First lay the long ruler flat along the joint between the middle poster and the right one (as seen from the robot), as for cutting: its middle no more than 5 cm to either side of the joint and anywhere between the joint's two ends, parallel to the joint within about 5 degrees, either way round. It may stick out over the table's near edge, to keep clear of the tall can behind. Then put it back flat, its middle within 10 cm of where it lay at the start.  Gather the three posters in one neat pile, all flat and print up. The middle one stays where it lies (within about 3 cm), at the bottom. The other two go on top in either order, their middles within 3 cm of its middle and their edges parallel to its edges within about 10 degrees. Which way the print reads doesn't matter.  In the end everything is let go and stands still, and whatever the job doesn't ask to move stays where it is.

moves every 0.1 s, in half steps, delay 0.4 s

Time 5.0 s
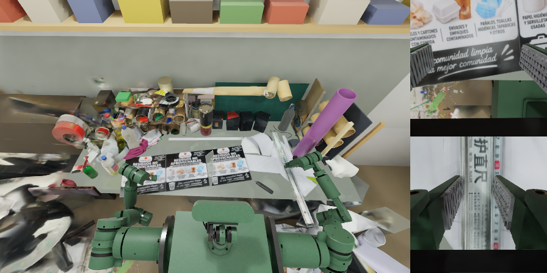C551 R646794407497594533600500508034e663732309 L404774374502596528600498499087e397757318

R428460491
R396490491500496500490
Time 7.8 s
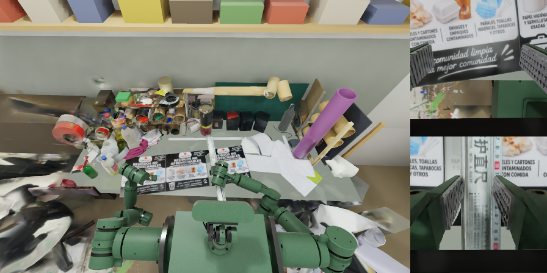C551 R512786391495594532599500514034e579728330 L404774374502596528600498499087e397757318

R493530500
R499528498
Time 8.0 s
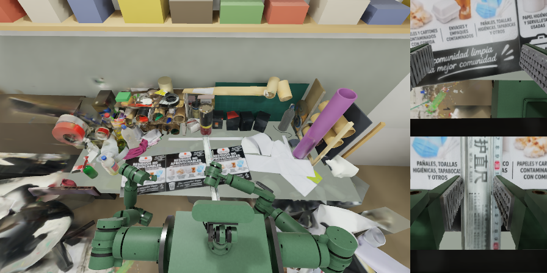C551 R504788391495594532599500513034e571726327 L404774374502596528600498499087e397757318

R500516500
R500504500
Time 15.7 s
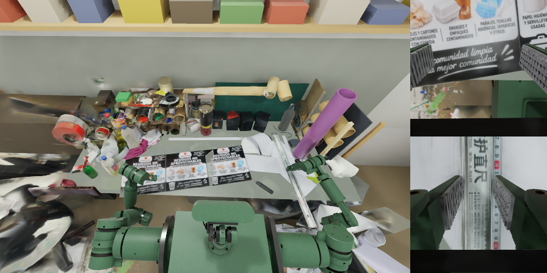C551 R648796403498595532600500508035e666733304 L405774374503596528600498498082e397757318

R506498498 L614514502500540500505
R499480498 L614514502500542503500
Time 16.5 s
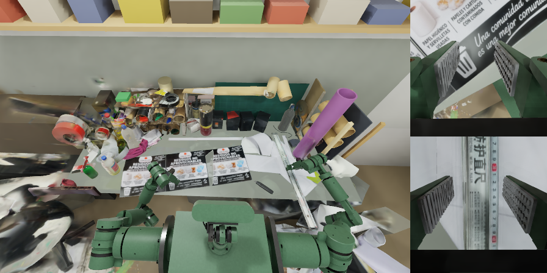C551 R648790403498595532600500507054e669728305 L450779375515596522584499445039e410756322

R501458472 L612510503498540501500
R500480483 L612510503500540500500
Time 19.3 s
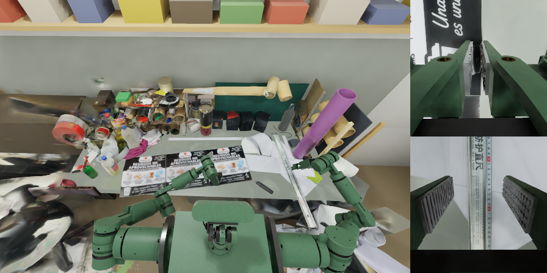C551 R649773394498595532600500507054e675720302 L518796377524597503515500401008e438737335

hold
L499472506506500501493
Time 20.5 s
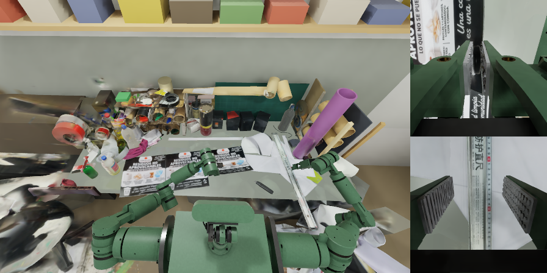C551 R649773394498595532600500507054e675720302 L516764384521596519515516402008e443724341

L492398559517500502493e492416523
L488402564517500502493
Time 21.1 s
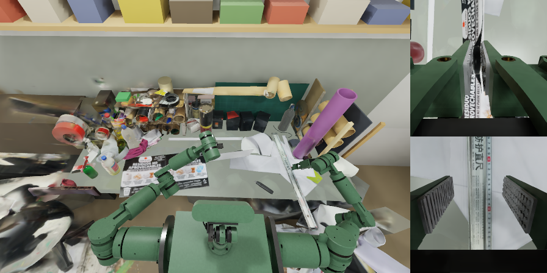C551 R649773394498595532600500507054e675720302 L514730402519591537514535407008e445699348

L394488532e446544521
L389504529503500500493e446554515
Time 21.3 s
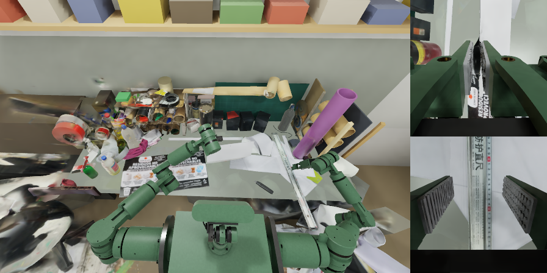C551 R649773394498595532600500507054e675720302 L512721410518589542514540409008e444691349

L391508528
L388506527503500500493
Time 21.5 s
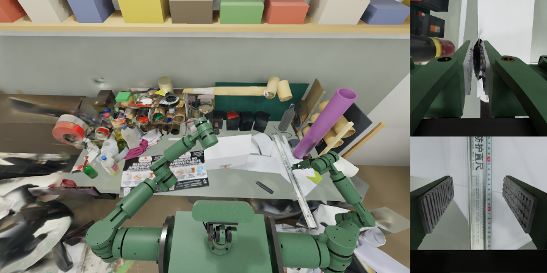C551 R649773394498595532600500507054e675720302 L505714416517587545513544411008e441688350

L388504527
L387506526503500500493e442534503
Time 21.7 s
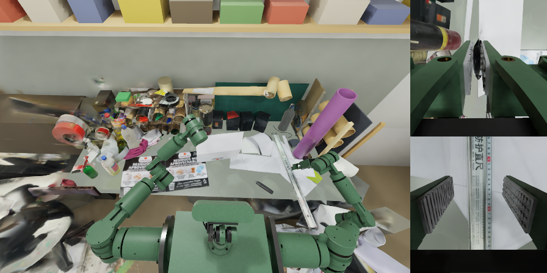C551 R649773394498595532600500507054e675720302 L493713419517587547513545412008e434692353

L385506527e446532501
L385506527502500499493
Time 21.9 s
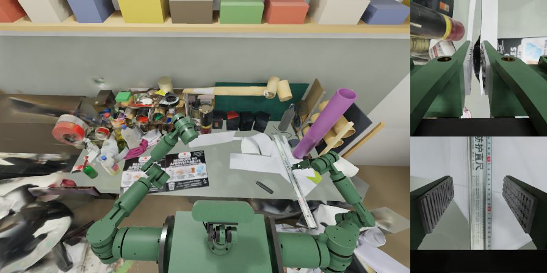C551 R649773394498595532600500507054e675720302 L481714422517586548512546412008e427696354

L385504527503500500493
L398518504500500500493
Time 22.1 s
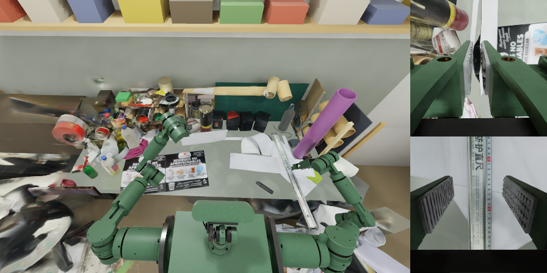C551 R649773394498595532600500507054e675720302 L468714425517586549512547413008e419699356

L410532483494500499493
L451550452489500498493
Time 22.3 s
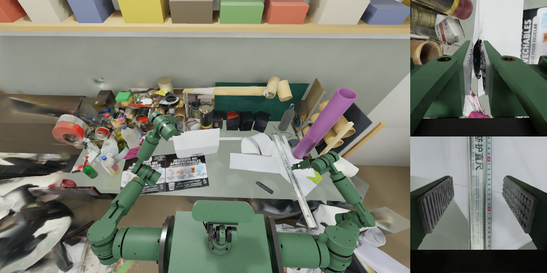C551 R649773394498595532600500507054e675720302 L456714428517585549512548413008e413703356

L490562424486500498493
L508566414483500498493
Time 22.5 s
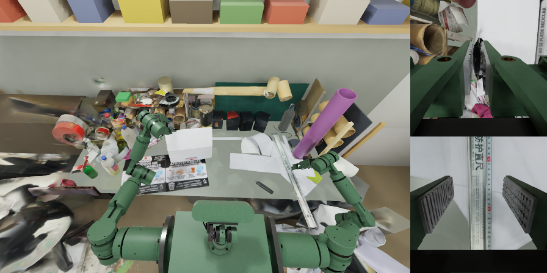C551 R649773394498595532600500507054e675720302 L444715430518585550512548413008e405705355

L512564413483500498493
L513564415483502498493
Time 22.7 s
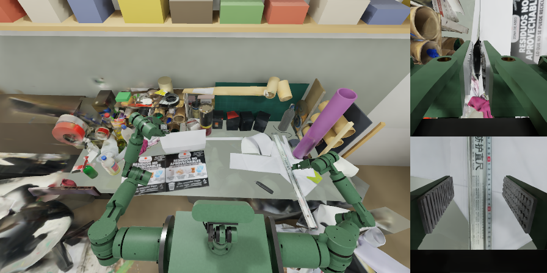C551 R649773394498595532600500507054e675720302 L436720427518586547512546412008e401709354

L513564415483500498493
L513568415485500496493
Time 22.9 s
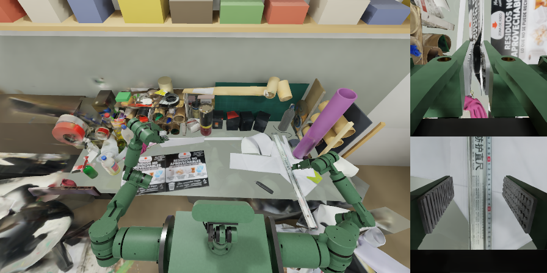C551 R649773394498595532600500507054e675720302 L435726418518589542513540409008e401715352

L514572416485502496493
L513578425483500498493
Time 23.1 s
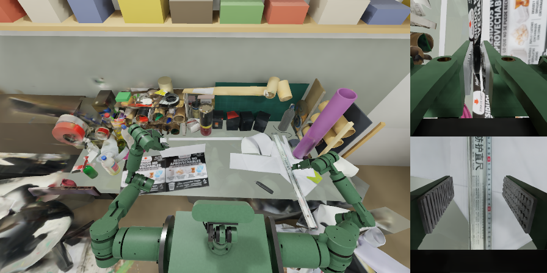C551 R649773394498595532600500507054e675720302 L436733408519591536513534407008e403721350

L511584429483500498493
L509586433483500498493
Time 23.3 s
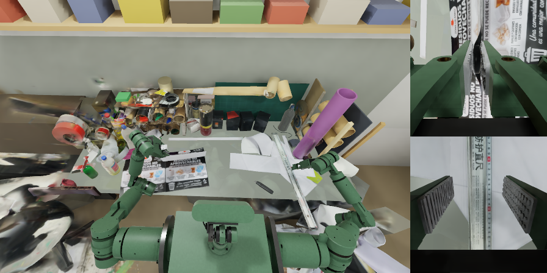C551 R649773394498595532600500507054e675720302 L438740399520593531513528405008e405727347

L509590436483500498493e475560447
L508590444483500498493e465554447
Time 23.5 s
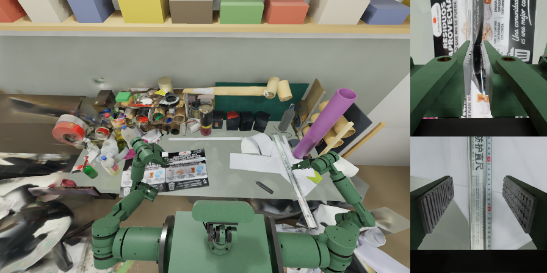C551 R649773394498595532600500507054e675720302 L439748390521595525513523404008e407734343

L502588453486500498493
L502586463489500498493
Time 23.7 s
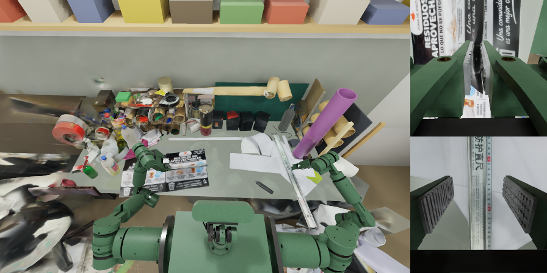C551 R649773394498595532600500507054e675720302 L440757382522596519513517402008e407741338

L503586468490502500493
L501576474490502500493
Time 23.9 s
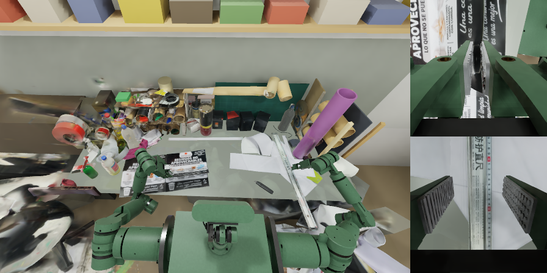C551 R649773394498595532600500507054e675720302 L441767376523596513514510402008e405747332

L500566480493500500493
L499550488
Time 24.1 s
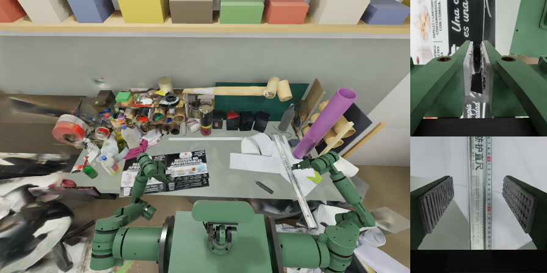C551 R649773394498595532600500507054e675720302 L442776372524597509514506401008e402753326

L500538493
L500520497
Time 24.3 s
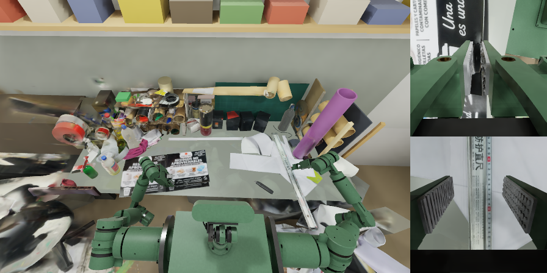C551 R649773394498595532600500507054e675720302 L442785369524597506513502401008e400757320

L499506498
hold
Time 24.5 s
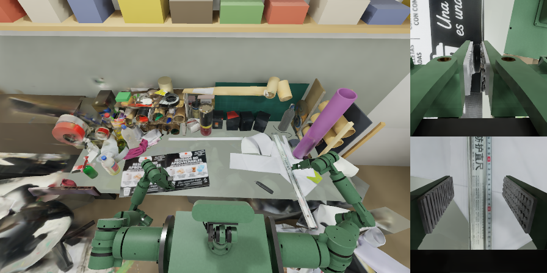C551 R649773394498595532600500507054e675720302 L442791367524597504514501401008e398759316

hold
hold
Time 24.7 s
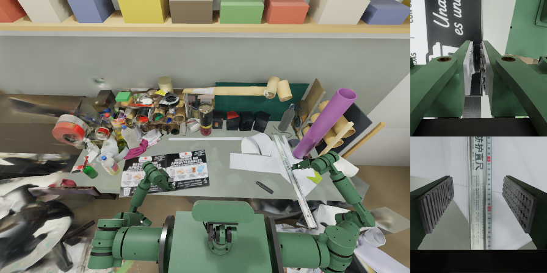C551 R649773394498595532600500507054e675720302 L443795367524597504514500401008e397760314

hold
L500500500499500498533
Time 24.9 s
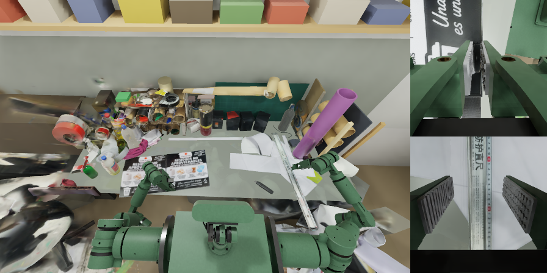C551 R649773394498595532600500507054e675720302 L443795367524597504514500401008e397760314

L500500500499500498533
L500498500500500500528
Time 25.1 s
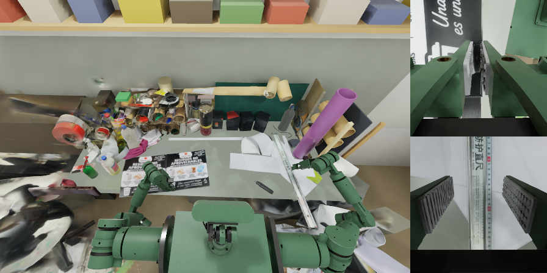C551 R649773394498595532600500507054e675720302 L442795367524597504513500401008e397760314

L500498500500500500509
L500474500
L500450500
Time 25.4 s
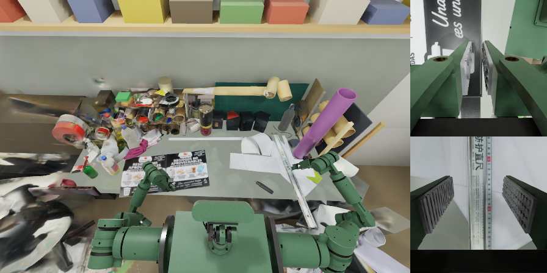C551 R649773394498595532600500507054e675720302 L442795367524597503513500401021e397760314

L470452497
L438462491
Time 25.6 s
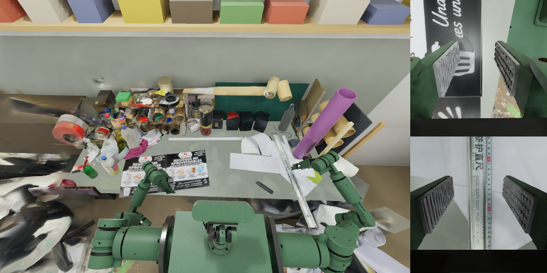C551 R649773394498595532600500507054e675720302 L442795367524597503513500401040e397760314

L408482487
L389500486
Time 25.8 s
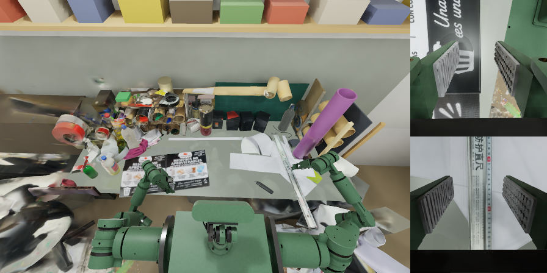C551 R649773394498595532600500507054e675720302 L442791366524597503513499401040e398759316

L387506483
L388506482
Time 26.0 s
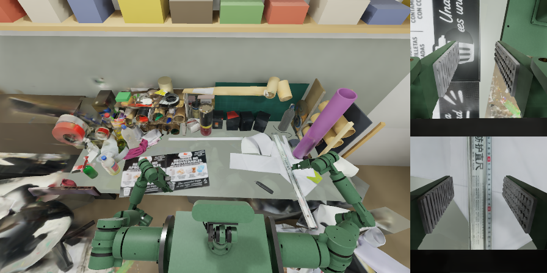C551 R649773394498595532600500507054e675720302 L438787366524597503513499401040e397758317

L412506486
L436504488
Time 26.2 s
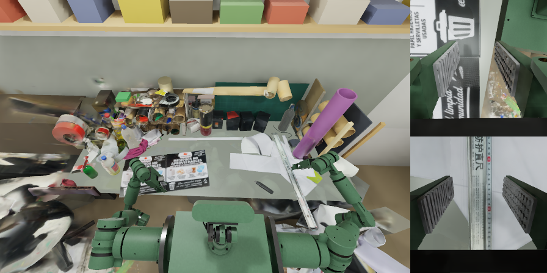C551 R649773394498595532600500507054e675720302 L427785364524597503513500401040e391757316

L467502493
L492500499
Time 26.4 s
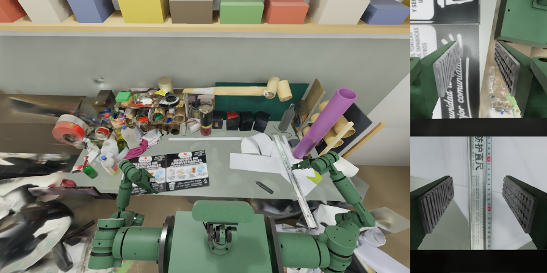C551 R649773394498595532600500507054e675720302 L414786362524597503513500401040e384757312

hold
hold
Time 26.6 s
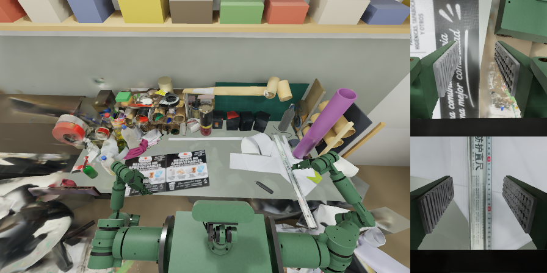C551 R649773394498595532600500507054e675720302 L406787361524597503513500401040e380757309

hold
L501516502
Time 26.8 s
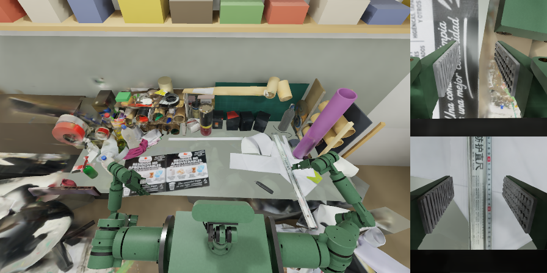C551 R649773394498595532600500507054e675720302 L403787361524597503514500401040e378757308

L504534505
L503534500
L500528500
L500524500
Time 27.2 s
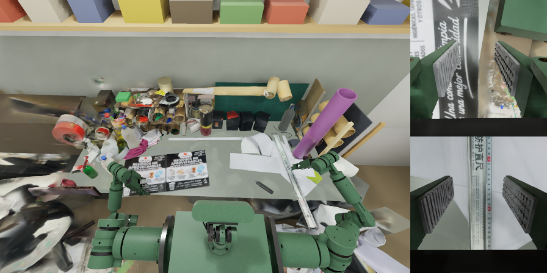C551 R649773394498595532600500507054e675720302 L403787361524597503514500401040e378757308

L500522497
L500512497498502501461
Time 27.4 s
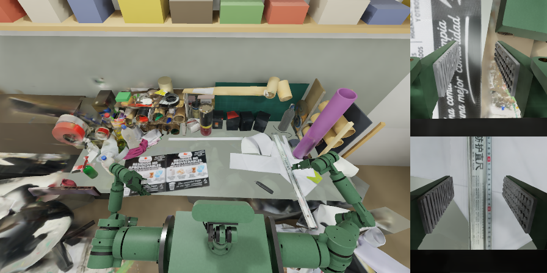C551 R649773394498595532600500507054e675720302 L404791362524597503514500401040e378758305

L499502498498502501461
L500500500500500500473
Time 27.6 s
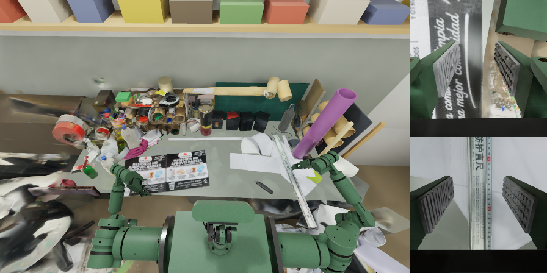C551 R649773394498595532600500507054e675720302 L404794362524597503514500401040e378759304

L500500500500500500493
L500500500500500500493
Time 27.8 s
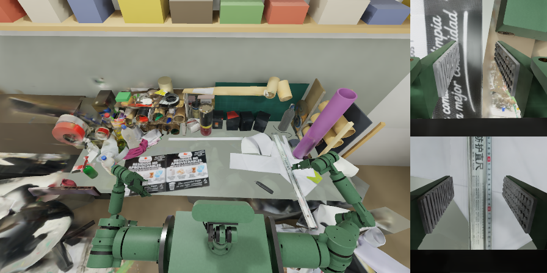C551 R649773394498595532600500507054e675720302 L404796361524597503513500401034e378759302

L500500500500500500493
hold
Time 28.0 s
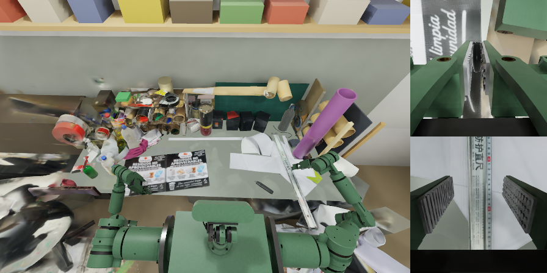C551 R649773394498595532600500507054e675720302 L404796361524597502513499401008e377759303

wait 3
L499472506506500501493
L498446511510500500493
L498418521514500502493
L498396527517500502493
L498390534518500501493
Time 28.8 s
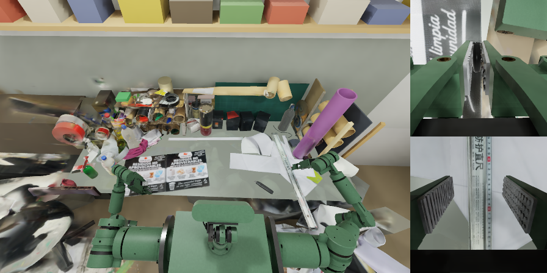C551 R649773394498595532600500507054e675720302 L404795361524597503513500401008e377759303

L496392538520500503493
L495392546521500502493
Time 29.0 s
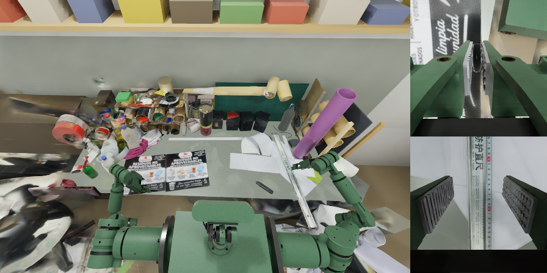C551 R649773394498595532600500507054e675720302 L403788363523597507513504401008e378757307

L495392554521500502493e469430561
L493394560520500503493e455422554
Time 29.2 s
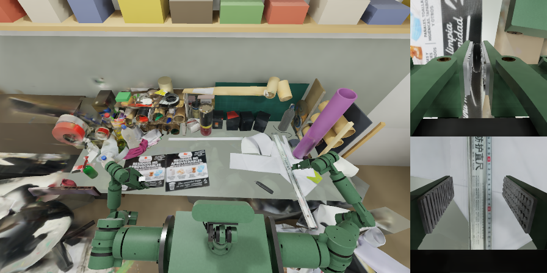C551 R649773394498595532600500507054e675720302 L403776366522597513513510401008e378754314

L488398564520500503493
L491400567520500503493
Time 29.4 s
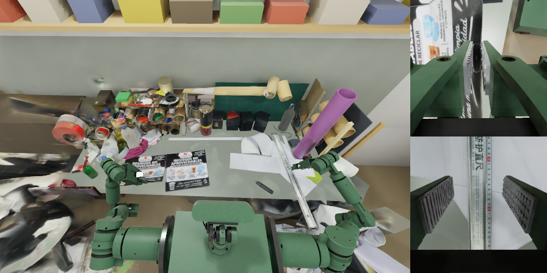C551 R649773394498595532600500507054e675720302 L402764370521596520512518402008e378748322

L491404567518500504493
L490408570517500502493e471426527
